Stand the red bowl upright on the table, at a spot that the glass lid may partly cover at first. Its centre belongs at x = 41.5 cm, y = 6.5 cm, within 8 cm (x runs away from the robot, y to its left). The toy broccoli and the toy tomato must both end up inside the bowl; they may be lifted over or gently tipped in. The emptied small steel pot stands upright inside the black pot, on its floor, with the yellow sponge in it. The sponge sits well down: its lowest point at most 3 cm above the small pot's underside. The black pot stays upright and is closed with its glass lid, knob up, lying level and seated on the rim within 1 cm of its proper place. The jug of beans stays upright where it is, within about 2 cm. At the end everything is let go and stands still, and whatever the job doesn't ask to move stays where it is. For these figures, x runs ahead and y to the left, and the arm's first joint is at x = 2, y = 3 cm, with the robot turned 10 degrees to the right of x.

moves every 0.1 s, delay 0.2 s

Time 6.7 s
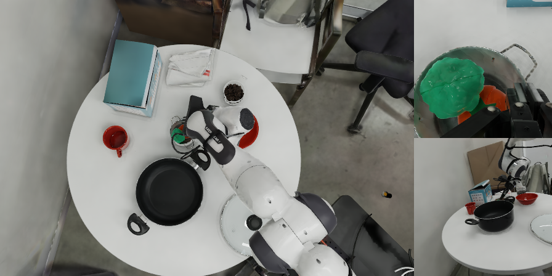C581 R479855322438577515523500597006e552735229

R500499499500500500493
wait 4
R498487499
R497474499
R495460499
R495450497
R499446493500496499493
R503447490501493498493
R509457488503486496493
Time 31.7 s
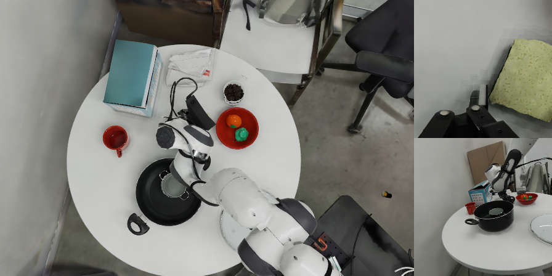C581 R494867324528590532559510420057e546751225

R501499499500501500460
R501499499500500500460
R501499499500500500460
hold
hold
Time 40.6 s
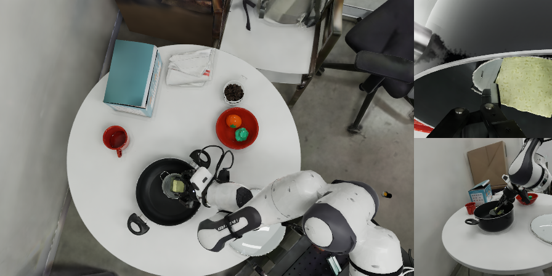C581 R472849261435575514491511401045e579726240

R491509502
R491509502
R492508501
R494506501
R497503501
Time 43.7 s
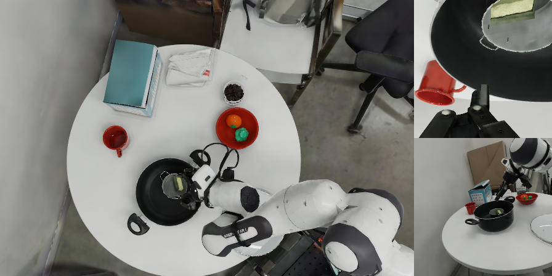C581 R476829260437577514488509401060e584706232

R548498478494511487500
R547499480494512487500
R545498480495512487500
R544498480495512487500
R543497480495511487500
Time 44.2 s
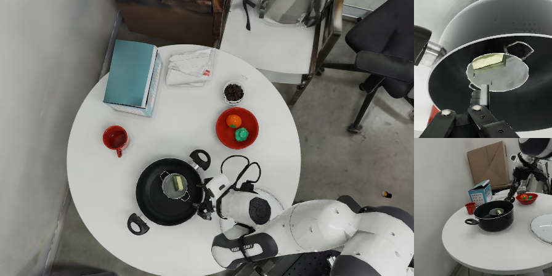C581 R494830252451586513478502403060e583692221

R543496479495511488500
R542496480495511488500
R542496479495511488500
R541496479495511488500
R539496479495511489500
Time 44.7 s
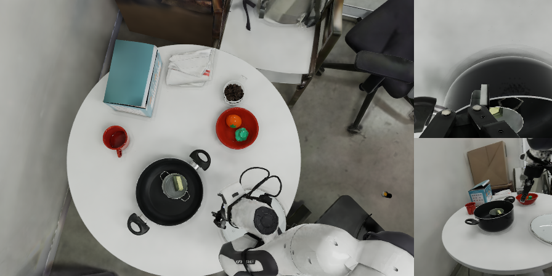C581 R511832244468594511466499406060e580683208

R539496478495511489500
R538496478495511489500
R538497477495511490500
R536497477495510490500
R524497482497507493500
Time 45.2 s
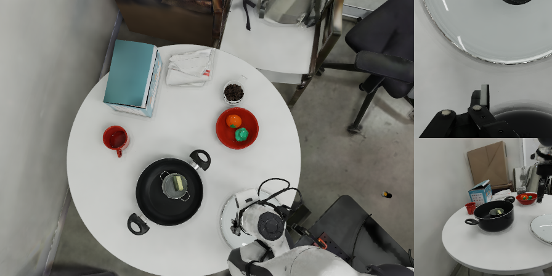C581 R529834237485599506453499412060e577676194

R521501485497506494500
R517504487497506495500
R517506489497505495500
R512505492498504496500
R506507495499503497500
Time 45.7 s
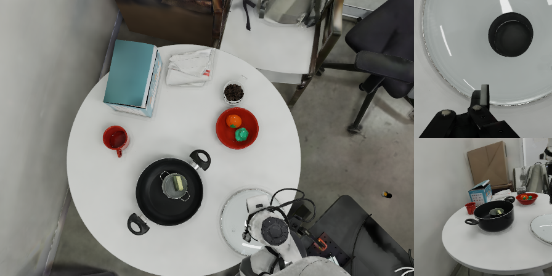C581 R540835231496600502445499417060e577674187

R501509497
R499510498
R499512499
R498514500500501499500
R498515502
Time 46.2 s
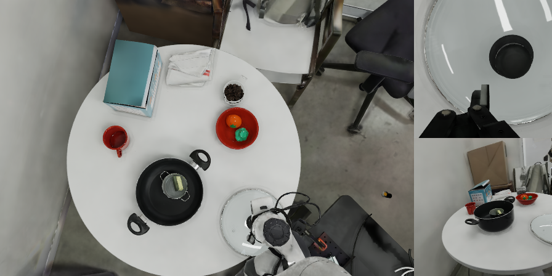C581 R544837228499600500442499418060e576674187

R497515503
R495513505
R493510506
R492508507
R492506508
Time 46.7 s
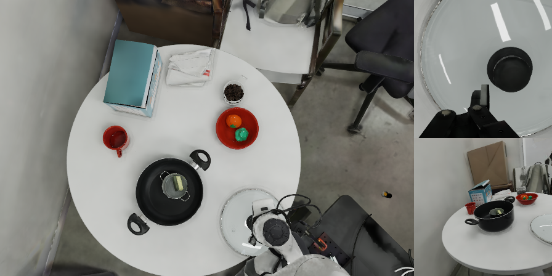C581 R546840226501600498441499419060e575675190

R491505508
R491505508
R493505507
R495505506
R498503504
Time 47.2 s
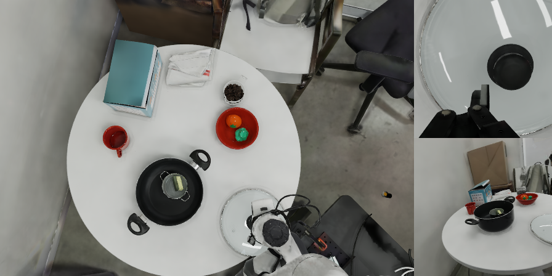C581 R545840227500600499441500419060e573676190

R500501503
hold
hold
R500498499
R500498499
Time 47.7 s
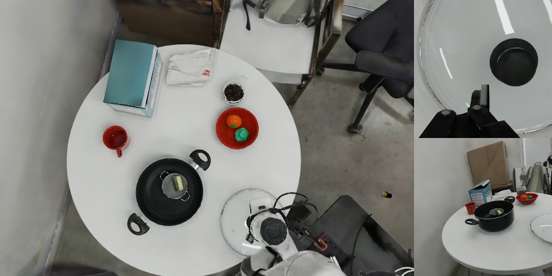C581 R544842228500600500442500419060e571677192

R500498499
R500498499
R500498499
R500498499
R500498499
R501506498500500500510
R501515497500500500510
R502523497500500500508
R504531498
R504527499
R502527501
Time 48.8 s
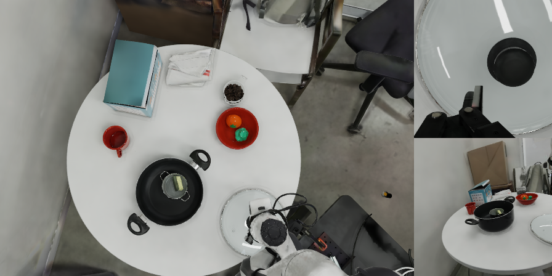C581 R544844228499600500442500419070e570679194

R500525502
R498524502
R499520502
R499518501
R499517501
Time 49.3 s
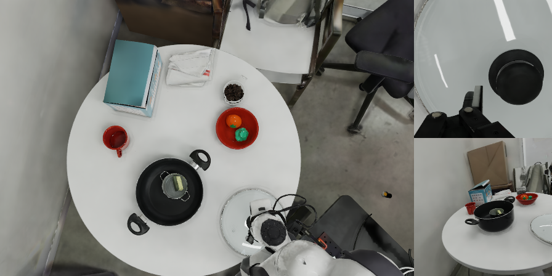C581 R545851227500600500441500419070e566684201

R499517500
R499517500
R499517499
R499515500
R499513500
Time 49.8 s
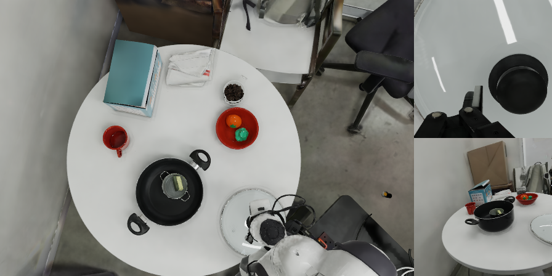C581 R545854227500600500441500419070e564687205

R499510501
R499508501
R499507501
R499506500
R499506500
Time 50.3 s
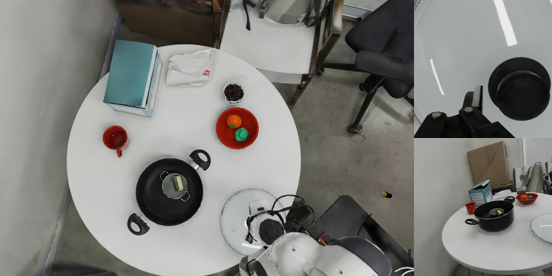C581 R545856227500600500441500419070e563689206

R499504500
R499503500
hold
hold
hold
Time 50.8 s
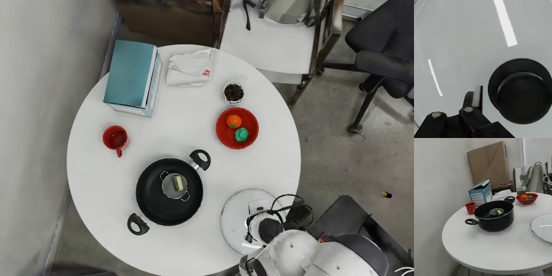C581 R545858227500600500442500419070e562691208

hold
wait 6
R500498500500501500460
R500498500500501500460
R500498500500501500460
R500498500500501500460
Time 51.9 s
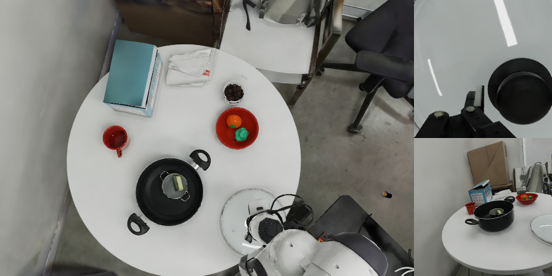C581 R545858227500600500442500419063e562691208

R500498500500501500460
R500498500500500500460
R500498500500500500460
R500498500500500500460
R500498500
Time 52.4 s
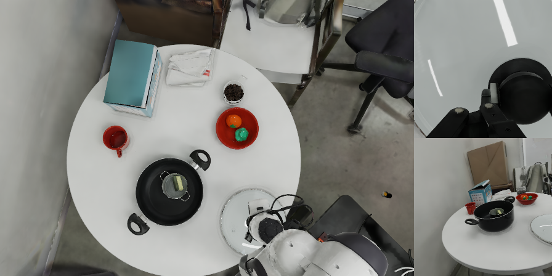C581 R545858227500600500441500419045e563691208

R500499500
R500499500
R500499500
R500486500
R500473500
R498461500
R496451500
R488449501
R482449501
R476452502
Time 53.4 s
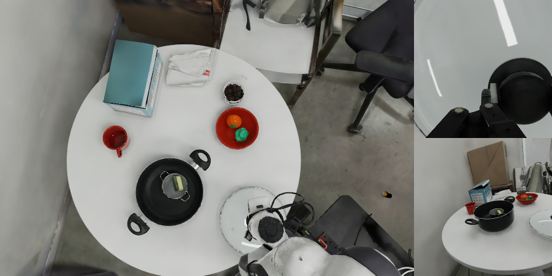C581 R544850229500600500441500419045e566684201

R474456502
R473460505
R471462509500500501490
R467466514
R464469516
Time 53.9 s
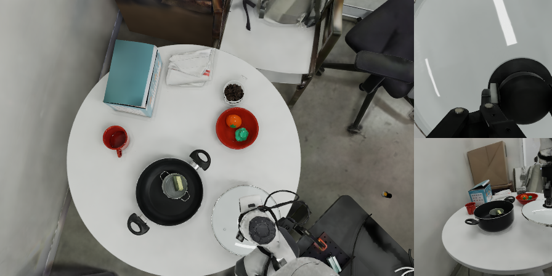C581 R535834231500600501442500419045e574674186

R461475518
R458479520
R455485522500500500490
R454490523
R452497523
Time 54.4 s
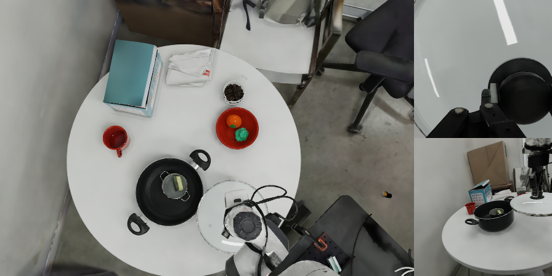C581 R522823235497600501441499419045e577672182

R450503522
R448506521500500499490
R446508521
R446509521
R445508521
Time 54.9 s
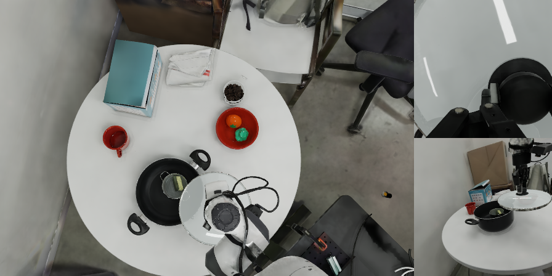C581 R507819242496600503442500419045e572675184

R445508521
R445508521499501500490
R445508521
R445508520
R445508520
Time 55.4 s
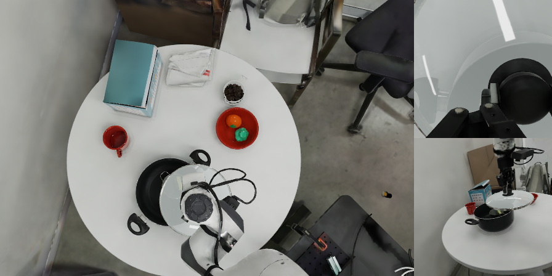C581 R491819248496600504442501419045e562680187

R447509519
R457509515499500500490
R462512513
R468515511
R470515509
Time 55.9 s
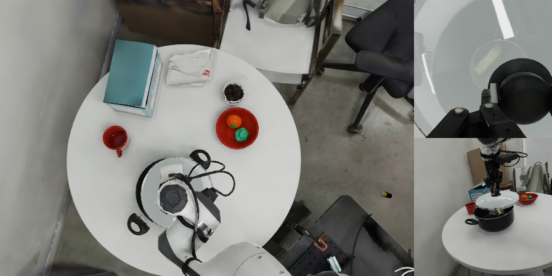C581 R476819254495600505441501419045e553687190

R473514508
R478515506
R483516504
R487517503
R488517502
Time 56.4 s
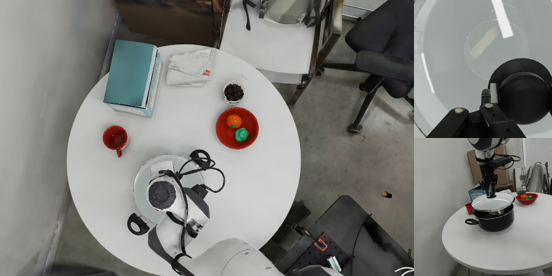C581 R470822257495600505441502419045e548692191

R489517502
R488516502
R488514502
R489511502
R489509502
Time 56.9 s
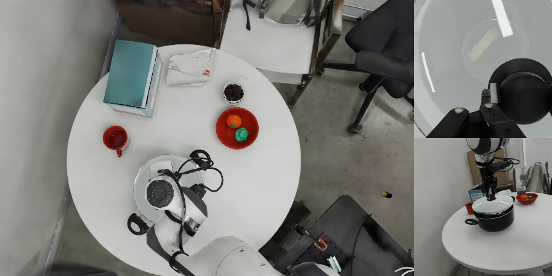C581 R469825257496600505441502419045e546694192

R489507502
R489507501
R490507501
R492507501
R495506501
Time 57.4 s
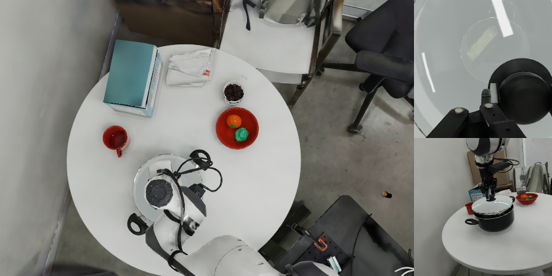C581 R468826257496600504441501419045e546695193

R498503501
hold
hold
R501498499
R501498499
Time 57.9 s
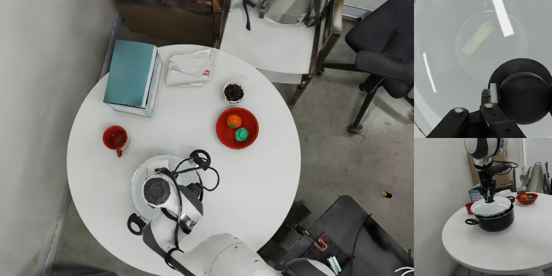C581 R466829258495600504441500419045e544698194

R502498499
R502498499
R502499499
R501498499
R501498499
R501498499
R501502499
R501505499
R502507498
R503510498
R505511497
R506512496
R505512497499500498490
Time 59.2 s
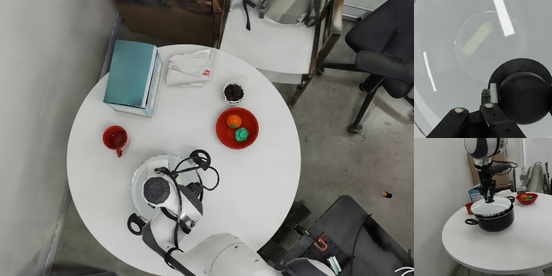C581 R466829257496600503441500419045e544698194

R503512499
R501513500498500497490
R499514501498500496490
R498511502499500497490
R496509504
